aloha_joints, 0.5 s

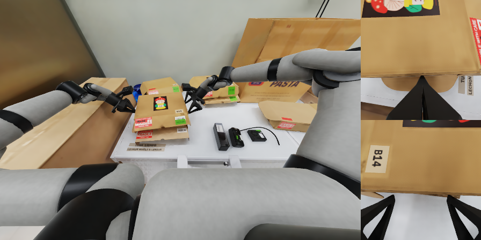R joints 47 167 71 -97 89 4 -55, 526 19 119, -12 61 -79, 98 20 1, 89. L joints 40 107 57 -107 54 5 -77, 478 311 127, 9 -63 -77, -99 -13 -1, 0. Torso joints 638. Base. Camera 63 60 488, 70 0 -72, 0 -100 0
[0.703, 1.875, 0.994, -1.861, 0.951, 0.093, -1.346, 0.00, 0.826, 2.913, 1.244, -1.690, 1.552, 0.061, -0.953, 0.99, 0.638, 0.000, 0.000, 0.000]

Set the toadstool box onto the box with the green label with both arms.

[0.702, 1.889, 1.002, -1.896, 0.971, 0.104, -1.334, 0.00, 0.827, 2.934, 1.274, -1.697, 1.572, 0.059, -0.950, 1.00, 0.638, 0.000, 0.000, 0.001]
